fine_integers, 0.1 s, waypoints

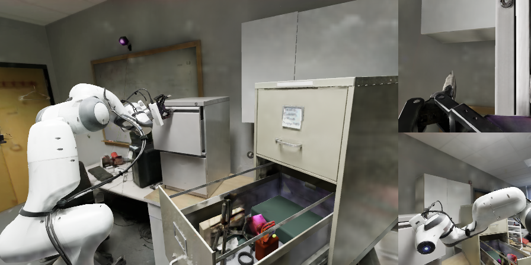R 762 249 679, 90 -30 31, 33 3 -94, 88. Camera -155 -573 764, 80 55 -23, 56 -83 -5
76199,24907,67946,-7437,12004,-14927,8760

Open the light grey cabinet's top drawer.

72201,24464,69207,-7227,11864,-15126,8756
